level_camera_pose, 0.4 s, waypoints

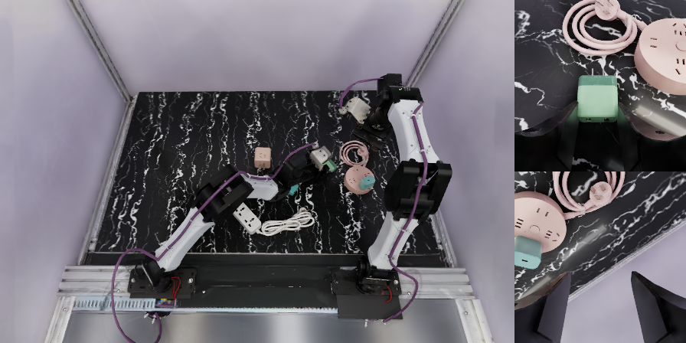R 376 787 569, 2 96 29, 53 -26 81, 65. L 230 932 548, 84 22 49, 50 0 -86, 41. Camera 955, -1 87 50, 100 2 0
R594697392502596529553474581065 L557733387584522549550500414041

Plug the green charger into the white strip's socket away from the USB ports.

R594697392502596529553474581066 L555722385583528548551499414026
